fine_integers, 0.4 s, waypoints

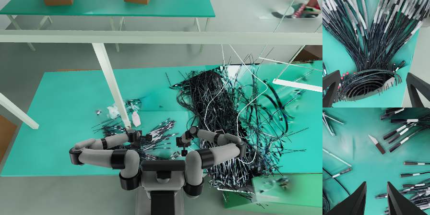R 293 -165 141, 0 0 -100, 1 100 0, 27. L 290 162 212, -4 -3 -100, -100 4 4, 89. Camera -189 27 1374, 56 -3 -83, -2 -100 2
29332,-16486,14136,-167,-31396,-33,2674,29003,16216,21182,21432,-22222,-129,8915

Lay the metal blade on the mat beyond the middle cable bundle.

29407,-16331,11216,7084,-30658,69,2711,29003,16216,21182,21432,-22222,-128,8914
